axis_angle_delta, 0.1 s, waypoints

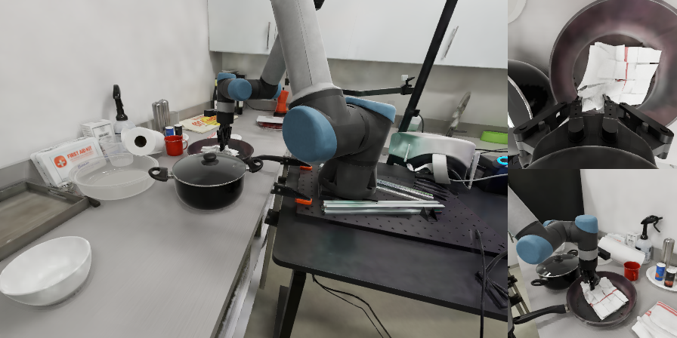R 472 -273 87, -1 12 -99, 4 -99 -12, 36. Camera 140 558 444, 20 -87 -46, -97 -25 6

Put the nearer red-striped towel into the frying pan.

position: -0.3 -1.9 0.2; rotation: 0.06 0.00 1.00 2.0; gripper: 0.0
